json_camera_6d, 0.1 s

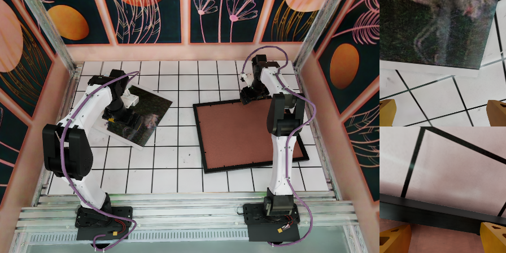R 291 -127 1139, 2 36 93, 91 -39 13, 61. L -255 -12 956, 1 46 89, 93 31 -17, 78. Camera 948, 0 -50 -87
{"right": {"position": [0.291, -0.127, 1.139], "rotation": [-0.407, -0.851, 0.333, 0.913, -0.386, 0.131], "gripper": 0.061}, "left": {"position": [-0.255, -0.012, 0.956], "rotation": [0.355, -0.832, 0.426, 0.935, 0.313, -0.168], "gripper": 0.078}}

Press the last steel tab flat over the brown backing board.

{"right": {"position": [0.288, -0.106, 1.149], "rotation": [-0.195, -0.895, 0.401, 0.980, -0.190, 0.053], "gripper": 0.060}, "left": {"position": [-0.255, -0.012, 0.956], "rotation": [0.355, -0.832, 0.427, 0.935, 0.313, -0.168], "gripper": 0.080}}
